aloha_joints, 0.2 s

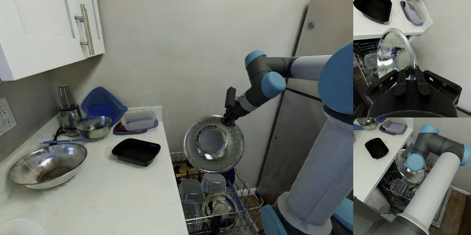R joints -191 -95 102 43 73 109, 458 118 199, 66 16 -73, 71 -46 53, 9. Camera -174 526 534, 88 -25 -41, -27 -96 1
[-3.341, -1.660, 1.781, 0.755, 1.276, 1.905, 0.11]

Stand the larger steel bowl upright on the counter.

[-3.199, -1.627, 1.602, 1.182, 1.288, 2.238, 0.00]
